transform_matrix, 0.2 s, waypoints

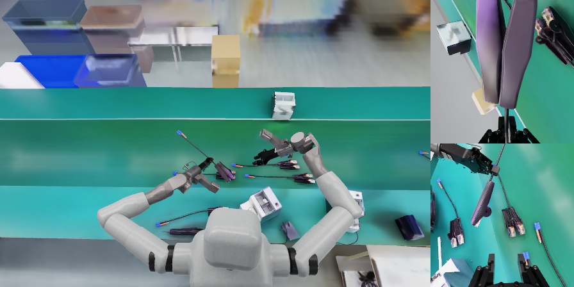R 489 -143 240, 1 72 -69, 93 -27 -26, 33. L 520 91 186, 72 -47 -51, -28 47 -83, 6. Camera -103 25 1312, 54 4 -84, 2 -100 -3
right matrix: 0.371 0.929 0.013 0.489 0.639 -0.266 0.721 -0.143 0.673 -0.259 -0.692 0.240; gripper: 0.033
left matrix: -0.635 -0.282 0.719 0.520 -0.744 0.474 -0.471 0.091 -0.208 -0.834 -0.511 0.186; gripper: 0.006

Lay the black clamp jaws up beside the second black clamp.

right matrix: 0.478 0.877 -0.047 0.495 0.493 -0.223 0.841 -0.106 0.727 -0.425 -0.539 0.271; gripper: 0.034
left matrix: -0.711 -0.056 0.701 0.506 -0.629 0.495 -0.599 0.070 -0.314 -0.867 -0.387 0.216; gripper: 0.000
